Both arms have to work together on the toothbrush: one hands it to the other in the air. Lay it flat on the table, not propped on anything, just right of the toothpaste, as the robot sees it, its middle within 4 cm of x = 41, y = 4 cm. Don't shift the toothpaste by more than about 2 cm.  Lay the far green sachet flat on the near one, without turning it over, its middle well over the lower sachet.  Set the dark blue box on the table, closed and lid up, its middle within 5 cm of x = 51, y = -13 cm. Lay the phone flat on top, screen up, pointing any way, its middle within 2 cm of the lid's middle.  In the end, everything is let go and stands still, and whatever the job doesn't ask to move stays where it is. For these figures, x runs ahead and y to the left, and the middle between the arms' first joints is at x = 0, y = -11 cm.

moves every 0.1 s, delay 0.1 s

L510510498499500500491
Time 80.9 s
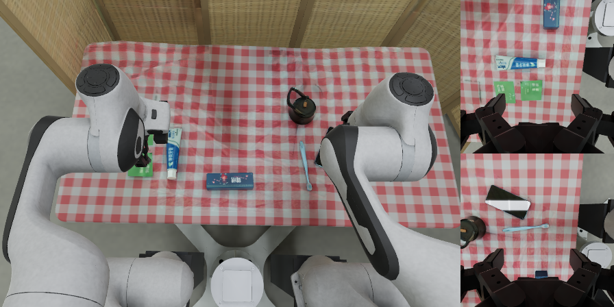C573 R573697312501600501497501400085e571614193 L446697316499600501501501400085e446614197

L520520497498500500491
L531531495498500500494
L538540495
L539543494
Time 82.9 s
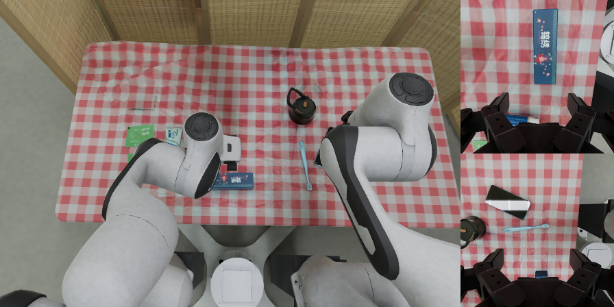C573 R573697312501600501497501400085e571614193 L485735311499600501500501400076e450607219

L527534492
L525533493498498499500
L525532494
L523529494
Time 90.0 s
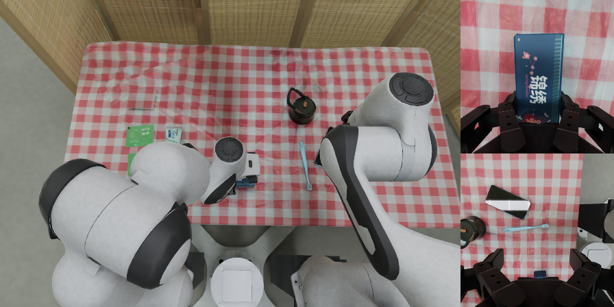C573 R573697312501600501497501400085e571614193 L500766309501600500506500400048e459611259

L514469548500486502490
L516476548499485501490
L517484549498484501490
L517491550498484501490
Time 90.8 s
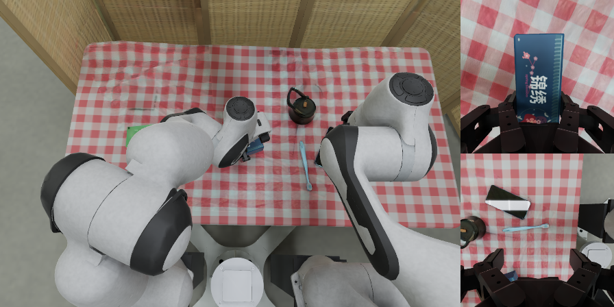C573 R573697312501600501497501400085e571614193 L507755334502600502536501407048e459613264

L522508553497484502490
L521511550498485502490
L520512546498486502490
L515509533498491502490
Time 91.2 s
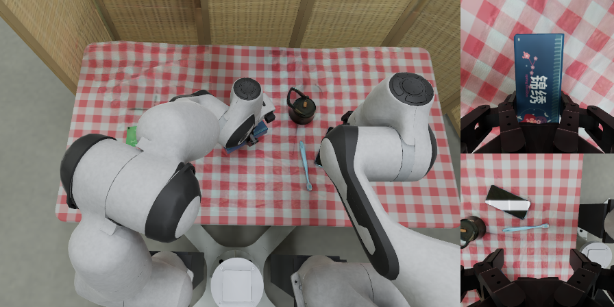C573 R573697312501600501497501400085e571614193 L512758347502600501551500414048e462618274

L512510527498493502490
L510509523498494502490
L509508521499494503490
L508506519499495503490
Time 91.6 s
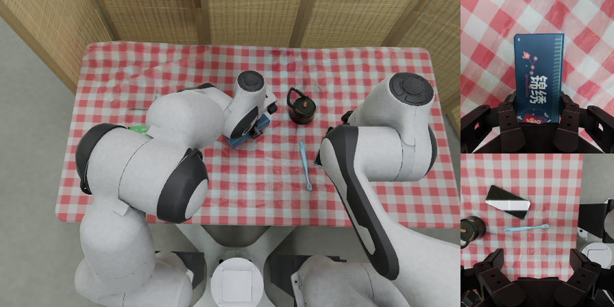C573 R573697312501600501497501400085e571614193 L515762354502600500557499418048e464623280

L507506516499497503490
L506506512499498502490
L505506510
L504504509
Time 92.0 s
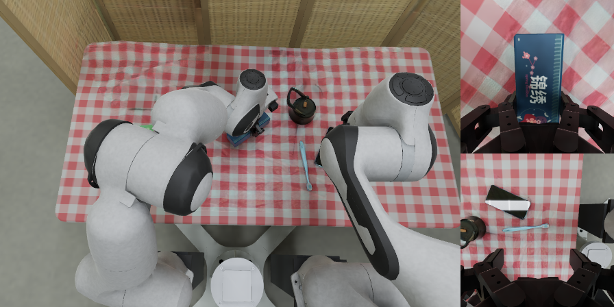C573 R573697312501600501497501400085e571614193 L516765356502600500560499420048e465626283

L504503509
L505501509
L505500509
L505500509
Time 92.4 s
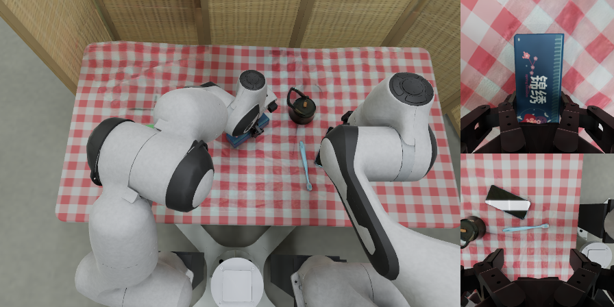C573 R573697312501600501497501400085e571614193 L515767356502600499560498420048e466627284

L505499509
L505498509
L505497509
L505497509
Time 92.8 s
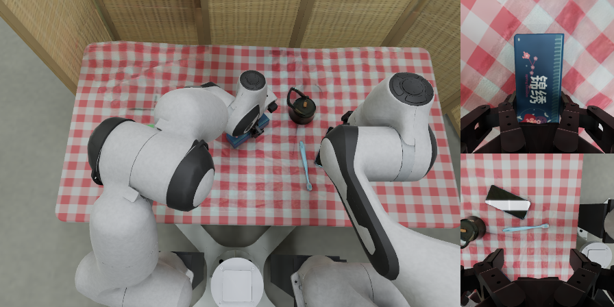C573 R573697312501600501497501400085e571614193 L515768356501600499560498420048e466627285

L505498507
L503498505
hold
hold
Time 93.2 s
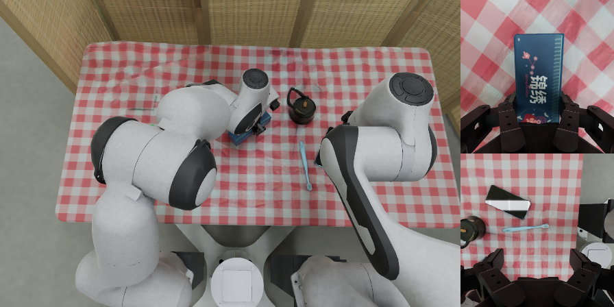C573 R573697312501600501497501400085e571614193 L517767358501600500560500420048e467628285

L498499499
L498499498
L499499498
hold
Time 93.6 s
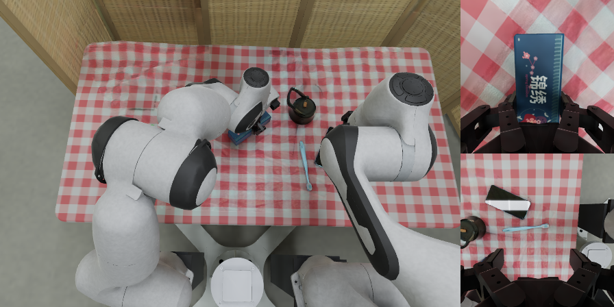C573 R573697312501600501497501400085e571614193 L517767359500600500560499420048e467629286

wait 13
R503509504499495501500 L500501499
R505519508499490501500 L500502499
R509532514499483501500 L500502499500500501524
R512543518499479501500 L500502499500500501524
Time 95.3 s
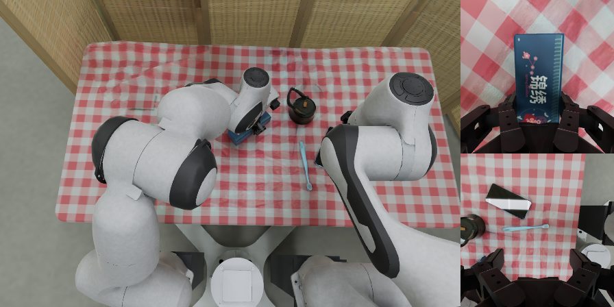C573 R573698313501600501502501400085e571613194 L517767359500600500560499420048e467629286

R511539515499483500500 L500502499500500500524
R511541515499482500500 L499492499500500500517
R512542517499480499500 L499483499500500500507
R511535514500482499500 L499481499
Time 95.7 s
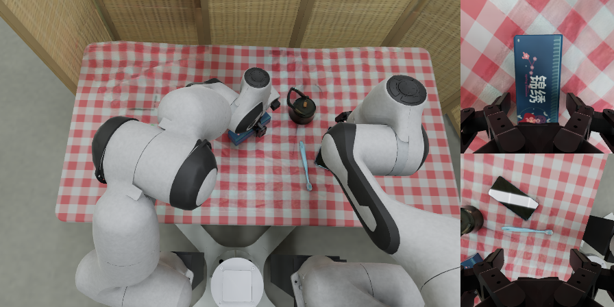C573 R576707316499600500517500401085e573610201 L517767358500600500560500420072e467628285

R512539515500481499500 L494473498
R513542517500479499500 L489469496499501500500
R511536515500482499500 L488474495
R512539515499481499500 L476477494499504499513
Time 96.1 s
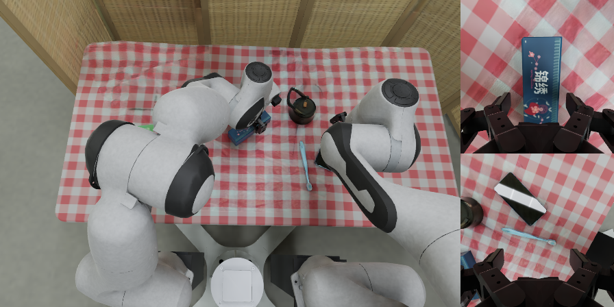C573 R579718321499600501537501407085e575607212 L516759359498600501560502420072e465625282

R512541516500480499500 L466481493498506498513
R511537515500482499500 L465486492498506498510
R511537515500483499500 L459490491498507498500
R511536515499483499500 L457492490498508497500
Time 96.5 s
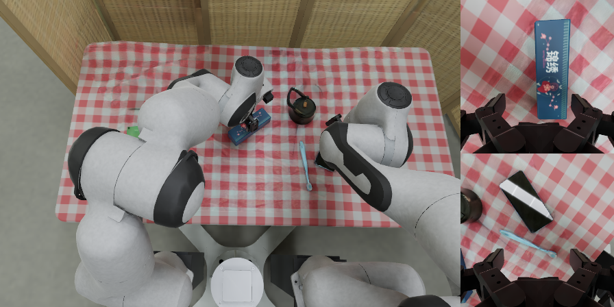C573 R582728325499600500552501415085e576606223 L507754359497600501557502418085e462621277

R512536517500482499500 L455494490499508497500
R510528515500486499500 L466495491499507497500
R510528516500486499500 L465495492500507497500
R510529517500485499500 L465495493500508497500
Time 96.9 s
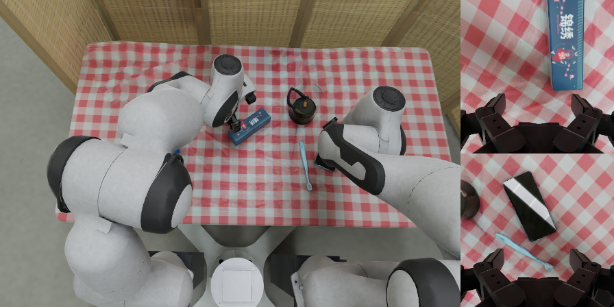C573 R584736327499600500563501423085e576606232 L495752358497600499552501415085e458618274

R510532519500483499500 L459495494501508497500
R508527516500487500500 L467496496501507497500
R508530516499487500500 L464496496501507497500
R508531517500486501500 L463496496502507496500
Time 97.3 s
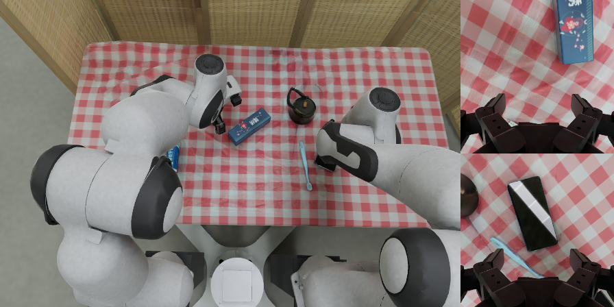C573 R587744330500600500575500434085e575607242 L483750356497600498546500411085e454615270

R509534519500485501500 L458496496502508496500
R508529516500488500500 L465497497502507497500
R509530515500489500500 L463496498502507497500
R508530515500489500500 L462496498502507497500
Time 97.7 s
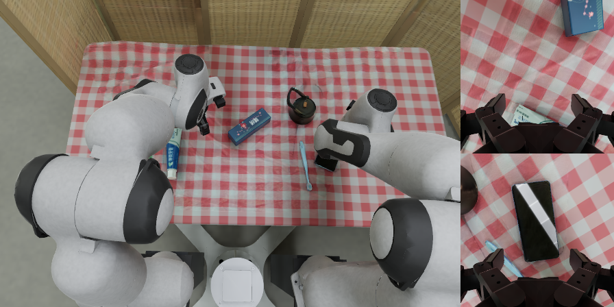C573 R589752333500600500583500444085e574609252 L471749355497600498541499409085e451613267

R508532516500488500500 L458495498502508497500
R507527514500490500500 L466497498502507497500
R506526512500492500500 L464496498502507497500
R505524510500494500500 L462496497502508497500
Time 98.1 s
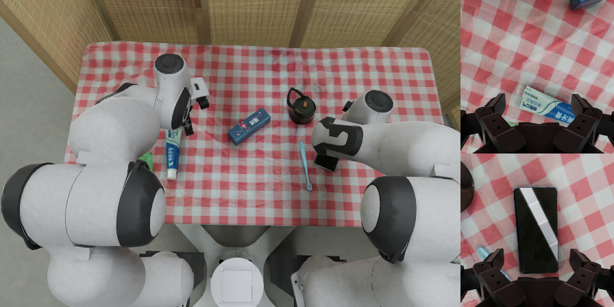C573 R590759336500600500588500453085e573612260 L460748354497600497535498406085e448612265

R505524510501495500500 L457496497502508497500
R504519508501496500500 L465497498502507498500
R503516507 L463496498502507498500
R502513506 L463496497502508498500
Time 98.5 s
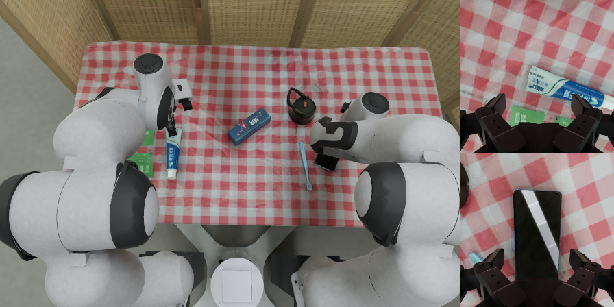C573 R591763337500600500590500456085e573614265 L449747354498600498530498405085e446611263

R502512506 L458495497502508498500
R501510505 L466496497502506497500
R502508505 L463496497502507497500
R502507504 L462496497502508497500
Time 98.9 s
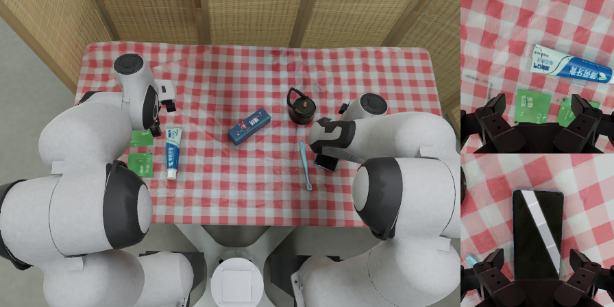C573 R591766338500600499590499457085e573615268 L438745353498600498524499403085e444611261

R502505505 L459496496501508498500
R501505504 L465497497501507498500
R501505504 L469497498501506498500
R501505504 L474497499501506498500
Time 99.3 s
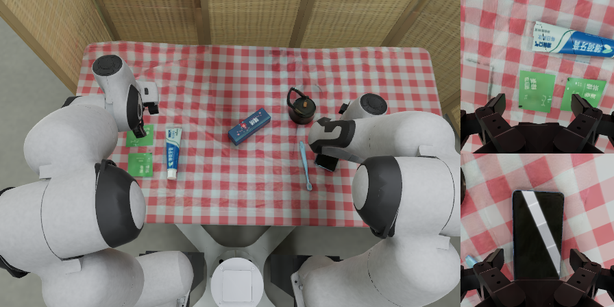C573 R591766338500600500591500458085e573616268 L425744352498600499517499402085e441611260

R501504503 L477497500501505498500
R501502502 L479497501501505498500
L482497502501504498500
L485497503501504498500
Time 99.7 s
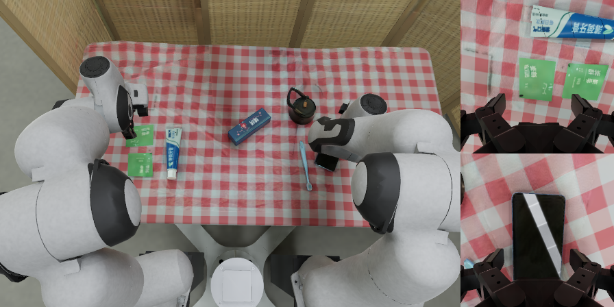C573 R592767339500600500591500458085e573617270 L419744351498600499514499401085e440610260

L487497503500503497500
L488498504500503497500
L488498504500503497500
L487498504501503498500
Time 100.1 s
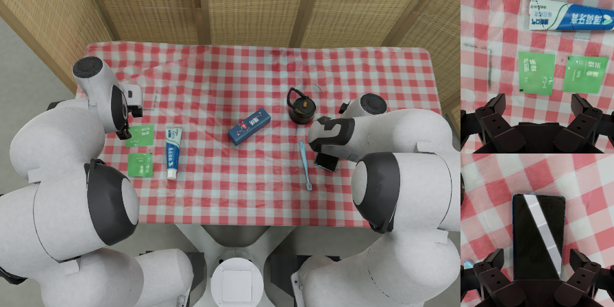C573 R592768339500600500591500458085e573617270 L415743350498600499511499401085e439610259

L490499504501502498500
L493499504
L495500505
L497500505
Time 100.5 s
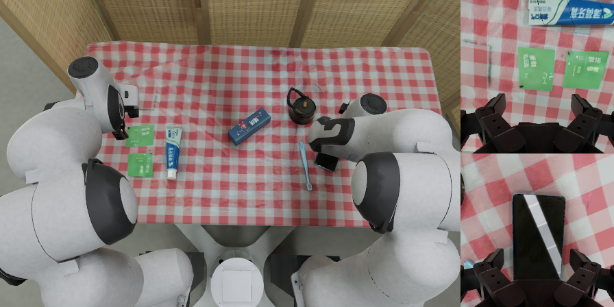C573 R592768339500600500591500458085e573617270 L413743350498600499510499401085e439610259

L497500505
L497500505
L497500505
L497501504
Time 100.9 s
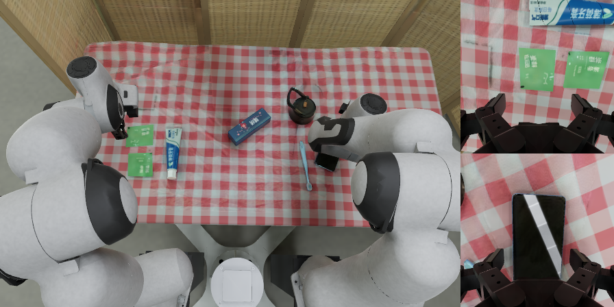C573 R592768339500600500591500458085e573617270 L413743351499600500510500400085e439610259

L498502503
L499503502
L500503501
L501503501
